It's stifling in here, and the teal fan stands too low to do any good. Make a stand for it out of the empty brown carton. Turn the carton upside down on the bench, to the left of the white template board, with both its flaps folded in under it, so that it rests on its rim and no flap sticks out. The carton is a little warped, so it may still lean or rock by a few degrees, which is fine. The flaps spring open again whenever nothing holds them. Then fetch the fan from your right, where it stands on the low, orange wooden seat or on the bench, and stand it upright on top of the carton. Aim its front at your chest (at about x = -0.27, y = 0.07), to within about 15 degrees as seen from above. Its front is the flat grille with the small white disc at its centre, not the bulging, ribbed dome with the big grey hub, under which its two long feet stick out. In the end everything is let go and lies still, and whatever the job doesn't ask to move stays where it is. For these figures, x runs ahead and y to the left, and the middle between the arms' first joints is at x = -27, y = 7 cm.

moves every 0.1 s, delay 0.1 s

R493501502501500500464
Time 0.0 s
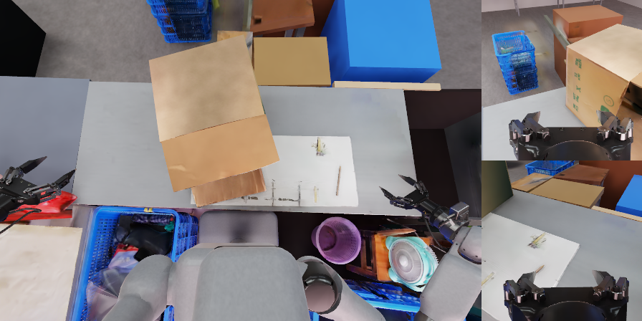C576 R640734288460560569587501550088e620699162 L389659288532559575593497463088e434603173

R486502504501501500464
R470504507502501501473
R459505510504501502491e486503485
R445508513505502502500e481506482
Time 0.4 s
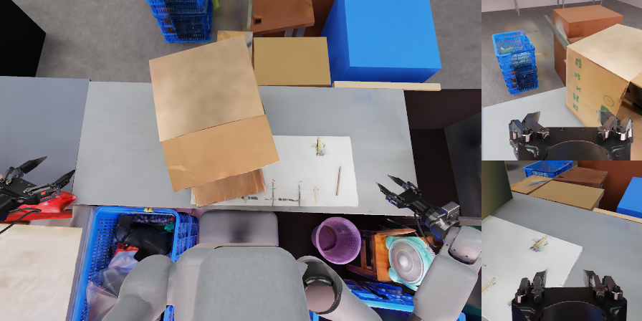C576 R633735290461558571588500548053e617701159 L389659288532559575593497463088e434603173

R436511514504502502500
R429509516505501502500
R430507517506501502500
R430508516506501503500
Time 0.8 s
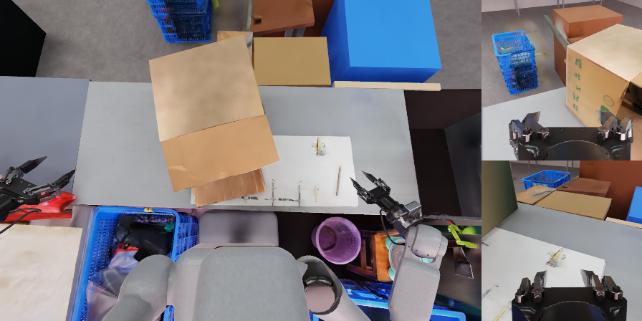C576 R610740295463552577590499543053e609706152 L389659288532559575593497463088e434603173

R430508516505501503500e486506492
R431508516505502502500e491503494
R430508514505502502500
R430508515506501503500
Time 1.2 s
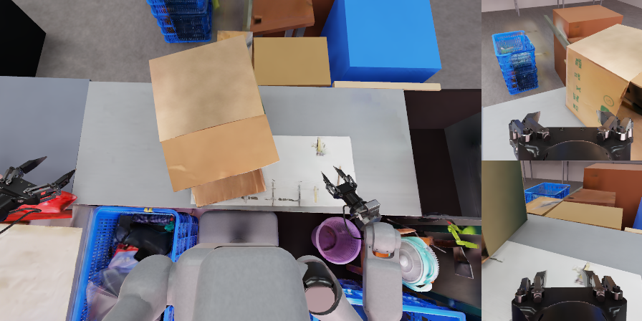C576 R584744301466546582592499539053e603711149 L389659288532559575593497463088e434603173

R430506516506501503500
R431507516506502503500
R430505516506503503500e506525520
R431505517505504503500e504534528
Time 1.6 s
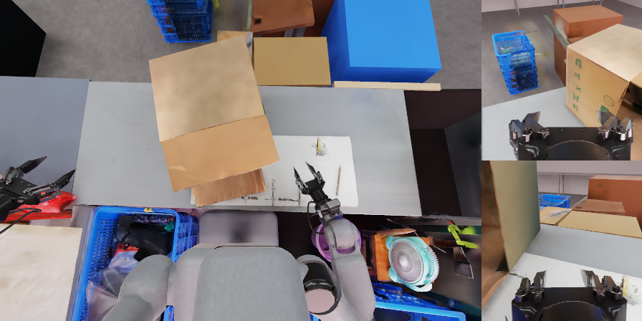C576 R559748307469538587594498534053e601720153 L389659288532559575593497463088e434603173

R431505517505504503500
R439504517505504503500
R447504516504505503500
R460504513503505502500
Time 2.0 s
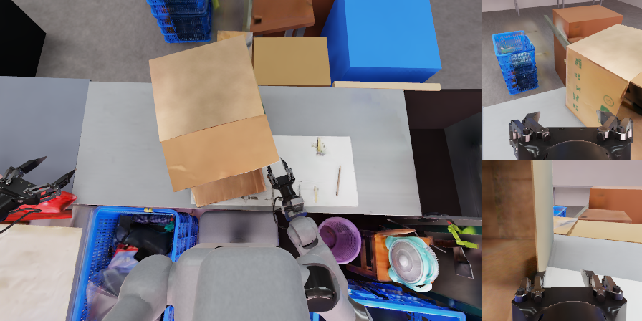C576 R535750313475531592596498527053e597736164 L389659288532559575593497463088e434603173

R466504510502503502500
R479504507501502501500
R487503505
R495501502
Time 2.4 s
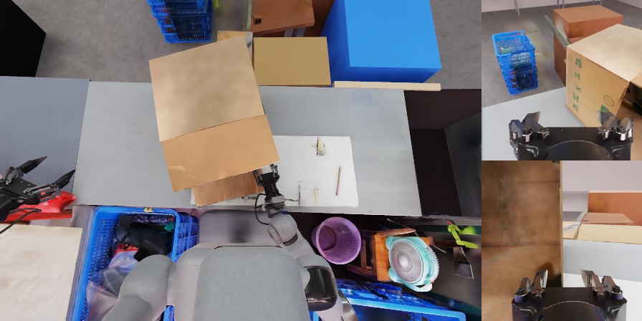C576 R523751316479528594597500522053e587747170 L389659288532559575593497463088e434603173

hold
hold
hold
R499500508
R497500515501501500500
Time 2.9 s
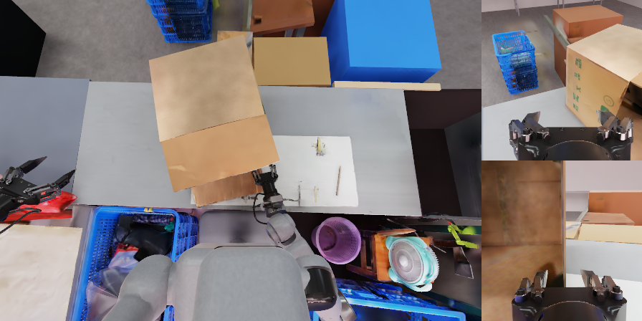C576 R522751317479528594598500522053e585750173 L389659288532559575593497463088e434603173

R496500524
R495502529
R494500531
R494500530e497515537
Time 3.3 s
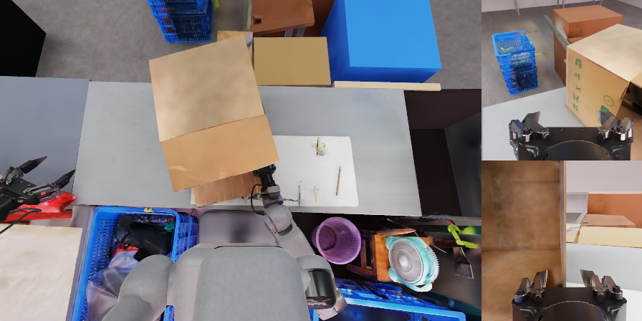C576 R520751326480527594598499521053e581755180 L389659288532559575593497463088e434603173

R495500521e504509530
R498500514
R498502506
R500501502
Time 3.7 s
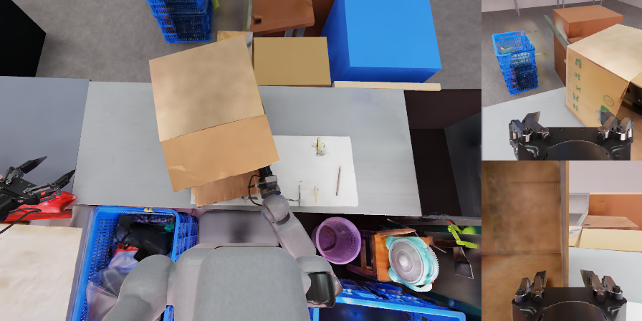C576 R519751334480527594598499521053e581759190 L389659288532559575593497463088e434603173

hold
hold
hold
R500500500500500500460
R500500500500501500460
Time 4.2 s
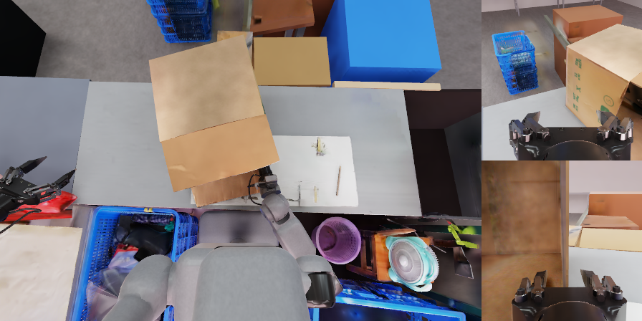C576 R518752334480527594598500521047e580759190 L389659288532559575593497463088e434603173

R500500500500501500460
R499500500500500500477
R500500500500500500490
hold
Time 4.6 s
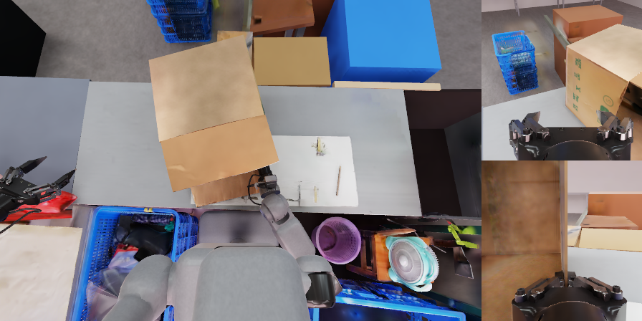C576 R518751334480527594598500521003e580759190 L389659288532559575593497463088e434603173

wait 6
R496500504500498500497
R493500508499496500498
R485500516499492500498
R480500521500490500498e519500536
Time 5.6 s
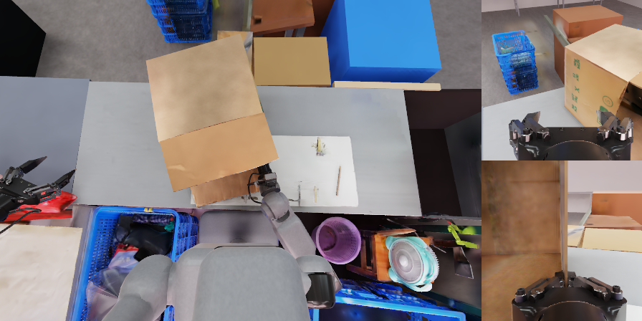C576 R516751336476528593597500525003e581759194 L389659288532559575593497463088e434603173

R472500527500487500497e522498546
R467500530501485499497
R464499529501483500497
R464500527500483500498
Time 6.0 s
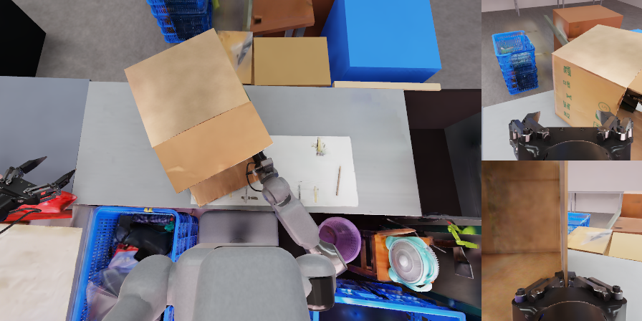C576 R504752346459528587590500543003e587759212 L389659288532559575593497463088e434603173

R464500525500484500498
R463499523500484500497e511487550
R462499520500484500497e510484550
R462499520501484500498
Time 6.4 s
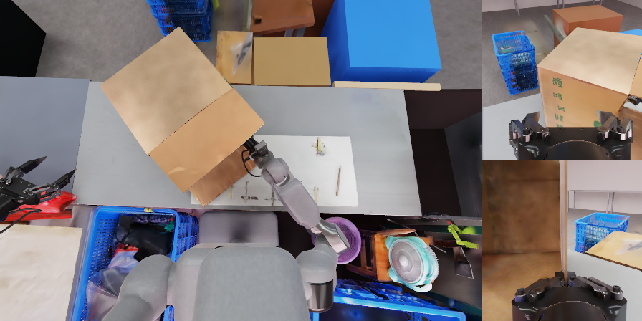C576 R489752355440528575578500563003e589756230 L389659288532559575593497463088e434603173

R461499517500484500497
R460499515500484500498
R459498513500484500498
R459499512500484500497
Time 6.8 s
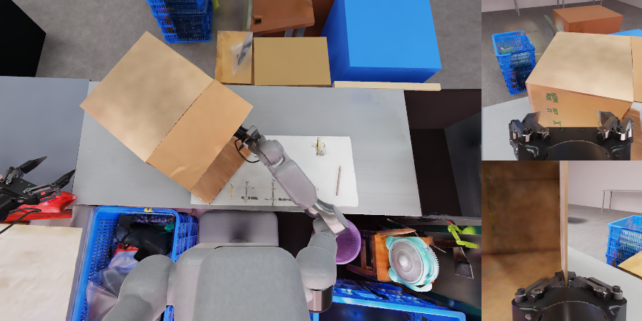C576 R472752360424529559561500579003e587750248 L389659288532559575593497463088e434603173

R458498511501484500497
R458498510501484500498
R456498508500484500498
R456499507500484500498
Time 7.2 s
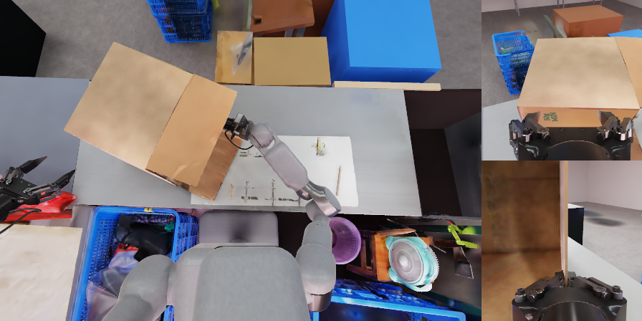C576 R455752362413529539541500591003e578744264 L389659288532559575593497463088e434603173

R455499505500484501498
R455499504500484501497
R458499503500486500498
R462499502500488500497
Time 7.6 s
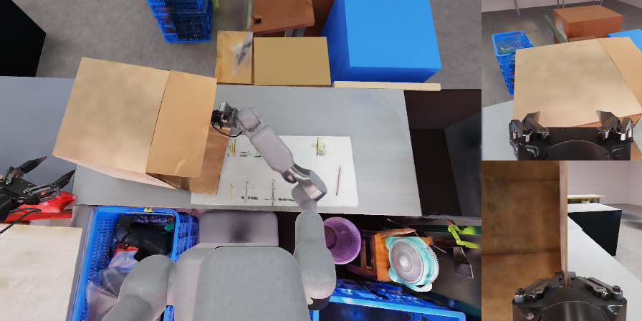C576 R436752362406528518518500598003e564736277 L389659288532559575593497463088e434603173

R469499501500490500498e470474524
R475500501500492500498e474475520
R485499502500495500498
R490499501
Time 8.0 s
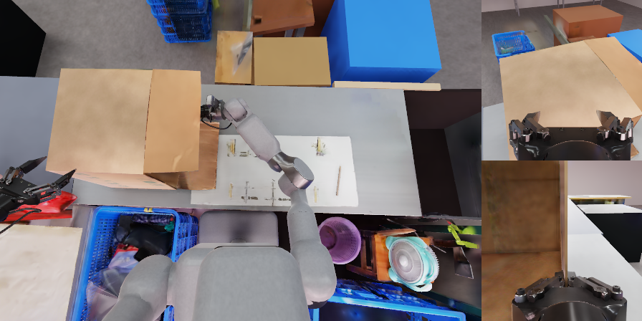C576 R424752361404528505505500600003e551727285 L389659288532559575593497463088e434603173

R496499501
R498498500
R499497500
R499497500
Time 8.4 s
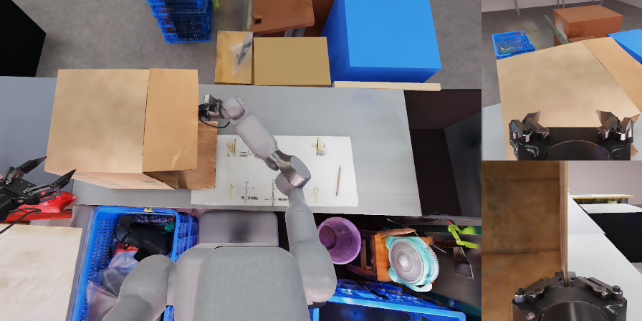C576 R423752361404528503504500600003e549725286 L389659288532559575593497463088e434603173

R499498500
R499498500
R499498500
R499498500
R499498500
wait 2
R500499500500499500540 L500500500500500500460
R500499500500499500540 L500500500500500500460
R501502501500500499540 L500500500500500500460
R502505500500501499540 L500500500500500500460
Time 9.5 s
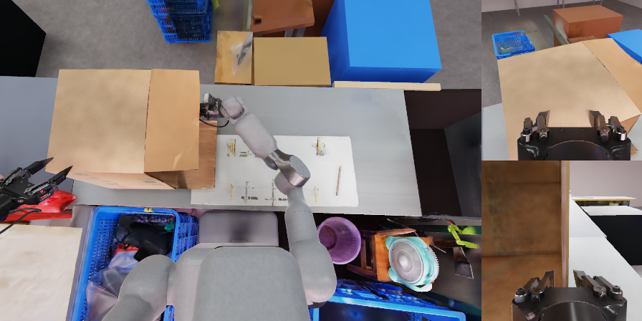C576 R422751361404527503503500600035e548724287 L389659288532559575593497463052e434603173

R502504500500500499540 L500500500500500500460
R501502499500500499534 L500500500500500500466
R500500501500500500519 L500500500500500500483
R500500500500500500507
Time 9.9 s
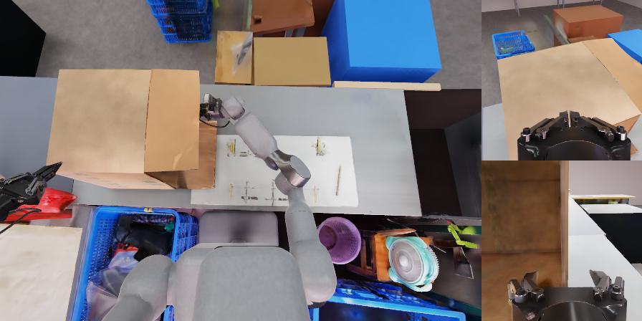C576 R422752361404528503503500600083e549725287 L389659288532559575593497463001e434603173

hold
hold
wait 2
R506500500
R511499499
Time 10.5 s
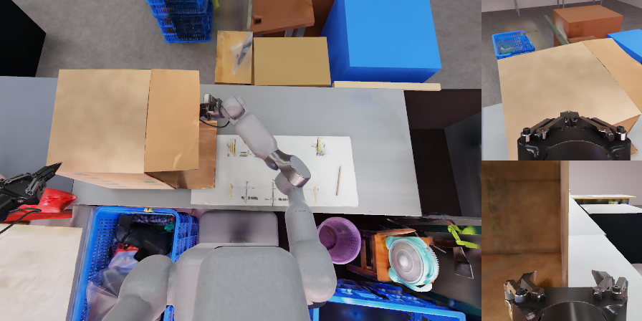C576 R423752361404528503503500600087e550725286 L389659288532559575593497463000e434603172

R523499498 Le488510486
R530497497 Le484514482
R536494497 L502497501
R536491495e535499495
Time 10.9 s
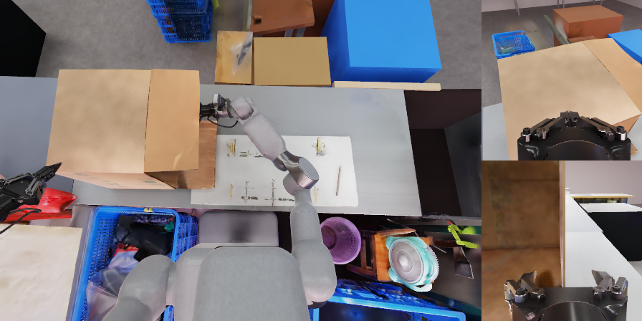C576 R433752362404529503504500600087e558726285 L389659288532559575593497463000e430606169

R536480490e540497493 L496501502500501501500e482511490
R536472486 L491501504501503502500e473515489
R535456479 L484499510503506503500
R537448475501500501500 L478499514504507505500
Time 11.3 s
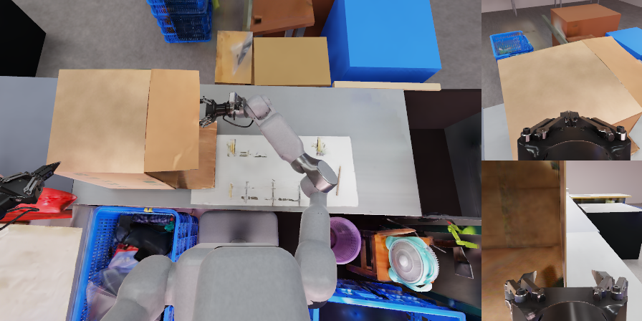C576 R449744359404529504504501600087e574725282 L387659289533559574592499460000e424608168

R538443474 L470501518504509506500
R537443473 L466501520505511507500
R535443473502500501500 L462501523506511507500
R533440474e531489484 L462500523506511507500e451521524
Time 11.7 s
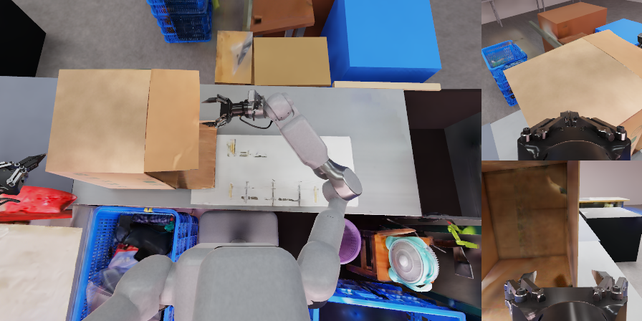C576 R465723350404529505505501600087e592721277 L376660295538558572584510447000e409612175

R527438473501501500500e526486488 L462500523505511507500e453523527
R523435472 L462499524506511507500
R516434472502501499500 L463502525507511507500
R510433472 L464506526507511507500
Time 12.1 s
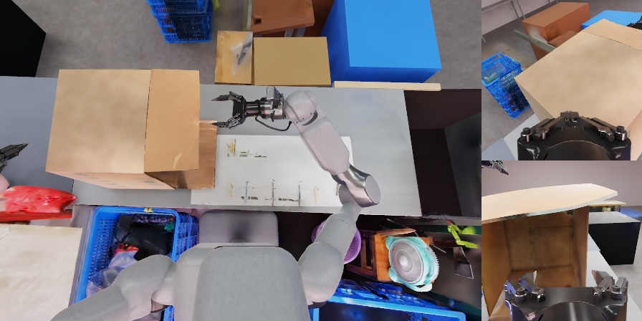C576 R477699340405529507507501600087e603714273 L362662302545558568572522434000e391619186

R502432472502500499500e527443500 L468513527506510507500
R499434474502501499500e532421496 L471517528506510507500
R489445477502502497500 L479524526505509506500
R478453478501501497500 L485529525505508505500
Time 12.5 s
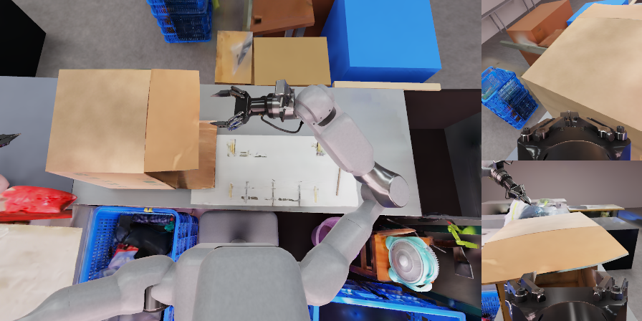C576 R478672330405529509509501600087e612693273 L350668311550558564556535425000e379629200

R466467482 L494533521504506503500
R460477489 L500535519503504502500
R462498492 L506536517503504502500
R471509495 L511536515502503501500
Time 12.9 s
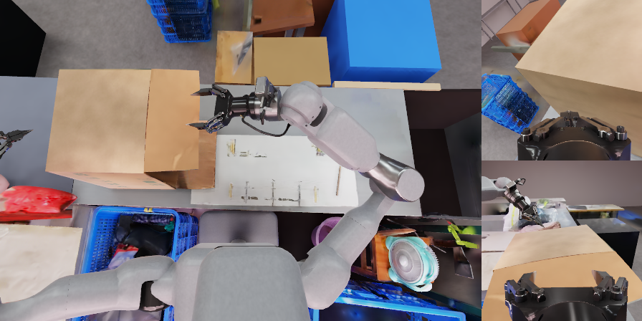C576 R465660324405531510510500600087e610676276 L348682319552559562546542422000e373636208

R488527500500500502500e503499497 L512537514502503500500e490519500
R501538501e513503488 L512537513502503501500e488522500
R505547505500500501500 L512531514502502500500
R498544502500499503500 L512525512502502500500
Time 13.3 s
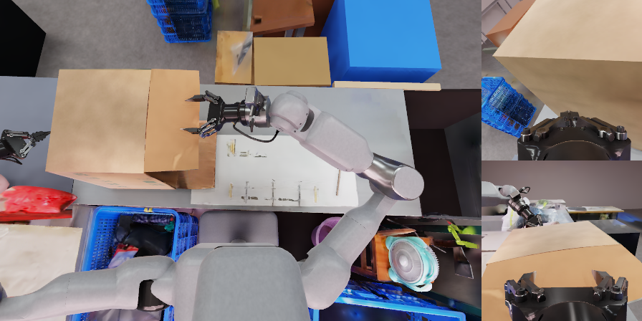C576 R461671324405529510510499599087e609677277 L351698324553560560541544420000e370642210

R491544502499499503500 L508520510
R487542504499500502500 L506517508501501500500e491520498
R479537503500500502500 L504509507e491521495
R475534503500500503500 L504501508
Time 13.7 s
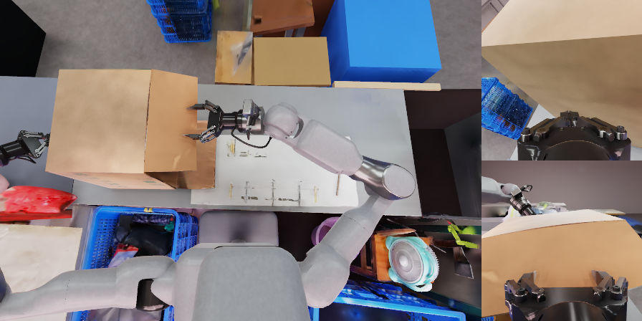C576 R457687326404525510510499600087e609685277 L354707326554561559538545419000e368646211

R474527503 L502497507
R476523504499500502500 L501497505
R483513503 L500497504e495513495
R489509502 L500497503e495514494
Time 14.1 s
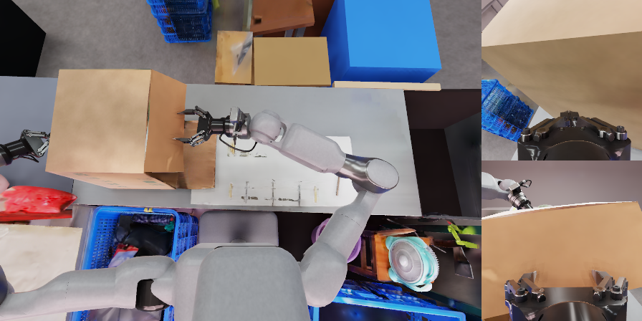C576 R447697326403522509510500600087e603691281 L355708327554560559538545419000e367648210

R495503502 L501495505
R498501501 L500495504
L500498503
L500499502
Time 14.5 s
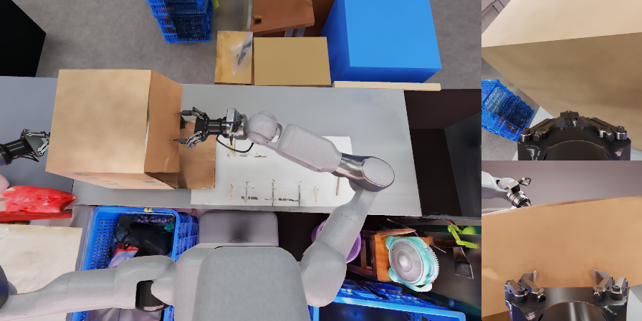C576 R446698326403522509510500600087e601692282 L355707327554559560538546420000e366651209

hold
hold
hold
hold
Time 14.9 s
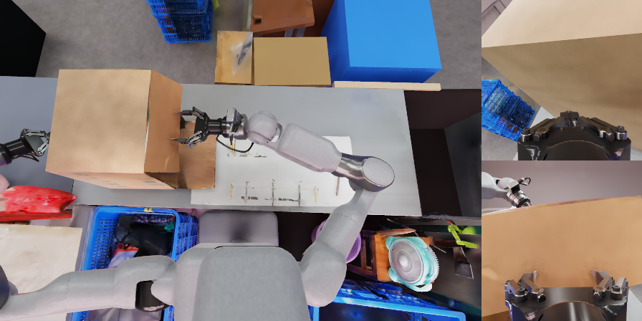C576 R446698327403522510510500600087e601692282 L355707328554559560539546420000e366651208

R500500500501500501500 L505499499
R501500499 L510499498
R501501498 L516500497
L519500497
R505501498 L520495497e502496489
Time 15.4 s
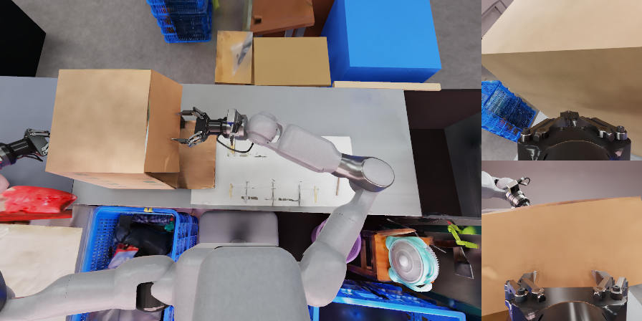C576 R446698326403521510510499599087e602692281 L360707328554559561539546421000e367649206

R511502499 L518490497e501498489
R517503498 L519482498
R519504498 L522478498500502500500
R524507497 L528473497
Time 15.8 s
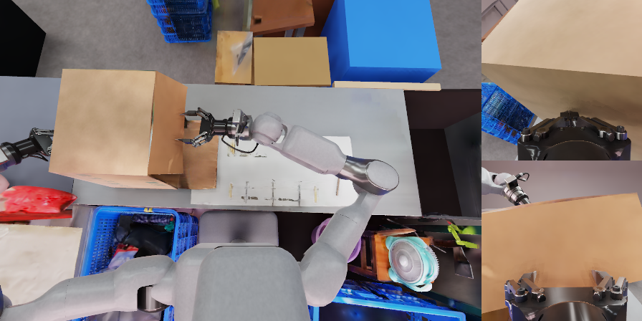C576 R451699327403521510510499599087e605692279 L366703327553559560539546420000e369646202

R527509497e518510480 L534471497
R530511497500501501500e519512478 L539470497499502500500
R530510496 L541472496
R530512496 L544473496499503501500
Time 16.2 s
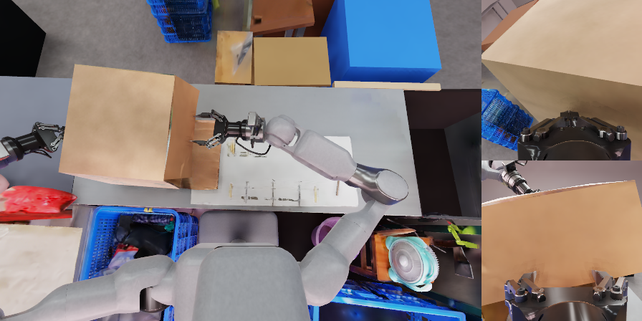C576 R462704326403521511511500599087e613695272 L378691327554560559539545419000e373639199

R530513496 L545475495
R530517496 L546478495498502500500
R529518497 L547481494
R527520497e512510479 L548484494498502501500
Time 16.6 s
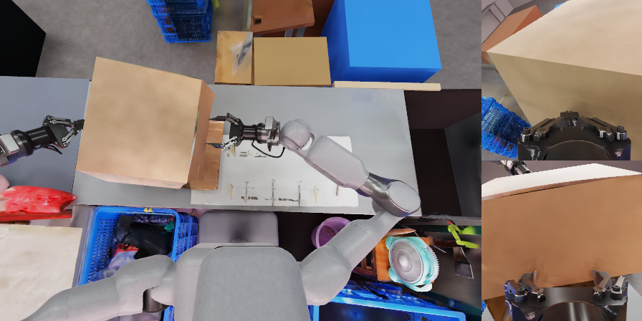C576 R474709326403520511511499599087e620695263 L395681327554561558538544418000e378631195

R527521498e510511479 L549486494498503501500
R526521499 L550488494498503500500
R526522499 L549491494e517481497
R525524499 L550495493498502501500e518480498
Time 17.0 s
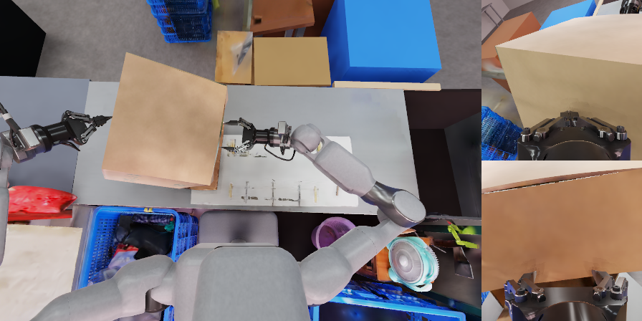C576 R485718325403520511511499599087e624698256 L413674326556561556536543417000e383625194

R524527498500501500500 L549498493498502502500
R522528499 L550499493498502501500
R521528498 L550500494498502501500
R519529499e502511488 L550503494498502501500
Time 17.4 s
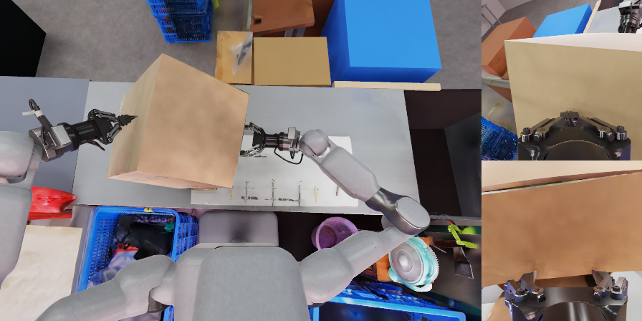C576 R494728325403520511512499599087e627699250 L432671325556563554535542416000e389619193

R518530499e501512489 L549505494498502501500
R517529499500501499500 L549507494498502501500
R516528500500501498500 L549508495
R516527499499501497500 L548512494498502501500e520483511
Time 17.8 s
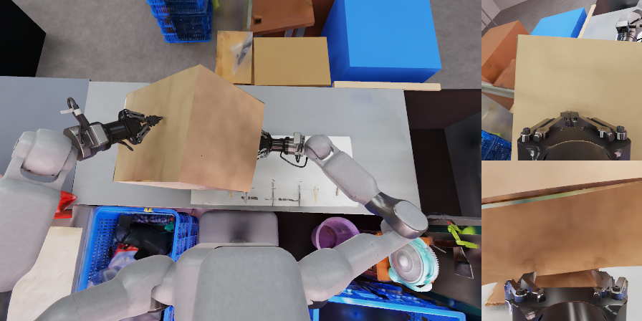C576 R501740325403521512512499599087e628702247 L452672325556564553534541415000e394614196

R517526498499500497500 L548514494498502501500e521482512
R516524497500500497500 L545516495
R515525498500501497500 L543517494498502501500
R515521498500500497500e501507492 L538517494497502501500
